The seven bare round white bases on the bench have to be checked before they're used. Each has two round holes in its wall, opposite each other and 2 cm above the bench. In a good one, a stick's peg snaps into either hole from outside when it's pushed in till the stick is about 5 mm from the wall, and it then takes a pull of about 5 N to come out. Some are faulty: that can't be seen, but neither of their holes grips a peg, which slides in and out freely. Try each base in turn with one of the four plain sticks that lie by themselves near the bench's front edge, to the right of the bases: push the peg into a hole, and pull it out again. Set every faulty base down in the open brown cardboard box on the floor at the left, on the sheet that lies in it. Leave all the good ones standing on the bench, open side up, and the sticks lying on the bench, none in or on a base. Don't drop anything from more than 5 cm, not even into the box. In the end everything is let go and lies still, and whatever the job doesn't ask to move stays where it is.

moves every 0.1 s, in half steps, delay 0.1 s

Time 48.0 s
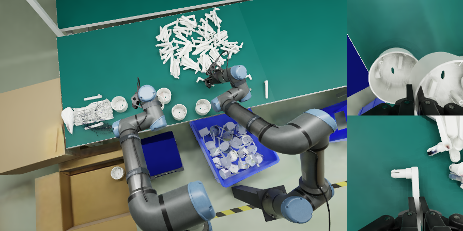C575 R556804388457587526551500586007 L473780328501600506516493599005

L367500413500472500496
L385532426502476499496
L401560435503480501496
L435588460503488501496
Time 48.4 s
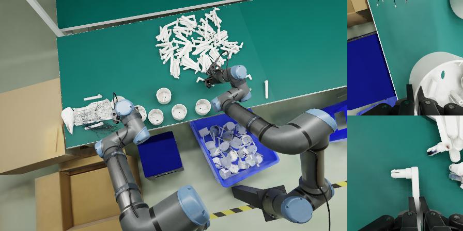C575 R556804388457587526551500586007 L451785313500600507500493600005

L458594473500492500496
L483572489
L492544493
L498516501500500500520
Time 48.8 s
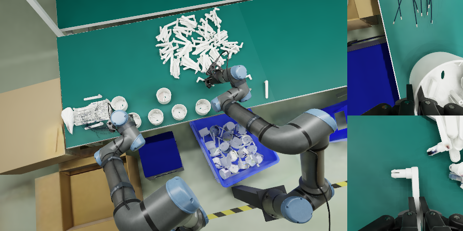C575 R556804388457587526551500586007 L446798310500600507496493600005

L498508501500500500520
L498500501500500500520
L499498503500500500508
hold
